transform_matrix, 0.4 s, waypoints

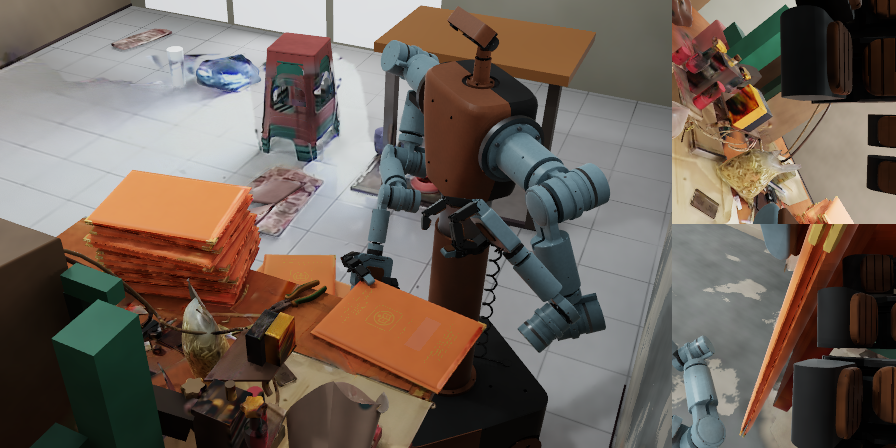R 326 138 9, 1 90 44, 6 -44 90, 10, tips -71 -70 110, -71 -103 107, -39 -85 78, -14 -82 62, 5 -92 54. L 315 422 367, 82 -4 -57, 54 -28 79, 55, tips -74 73 109, -82 138 115, -58 149 113, -12 81 58, 8 92 53. Camera 910 1474 1221, -28 -78 -56, -94 34 0
right matrix: -0.998 0.059 0.011 0.326 -0.016 -0.438 0.899 0.138 0.057 0.897 0.438 0.009; gripper: 0.010; thumb: -0.071 -0.070 0.110; index: -0.071 -0.103 0.107; middle: -0.039 -0.085 0.078; ring: -0.014 -0.082 0.062; little: 0.005 -0.092 0.054
left matrix: 0.195 0.540 0.819 0.315 0.959 -0.282 -0.042 0.422 0.208 0.793 -0.573 0.367; gripper: 0.055; thumb: -0.074 0.073 0.109; index: -0.082 0.138 0.115; middle: -0.058 0.149 0.113; ring: -0.012 0.081 0.058; little: 0.008 0.092 0.053

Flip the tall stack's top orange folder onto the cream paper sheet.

right matrix: -0.998 0.059 0.010 0.326 -0.017 -0.438 0.899 0.138 0.057 0.897 0.439 0.007; gripper: 0.000; thumb: -0.072 -0.070 0.110; index: -0.070 -0.103 0.106; middle: -0.039 -0.085 0.077; ring: -0.014 -0.081 0.062; little: 0.005 -0.092 0.053
left matrix: 0.195 0.539 0.819 0.315 0.958 -0.284 -0.041 0.422 0.211 0.793 -0.572 0.367; gripper: 0.058; thumb: -0.074 0.074 0.108; index: -0.081 0.137 0.115; ring: -0.012 0.081 0.059
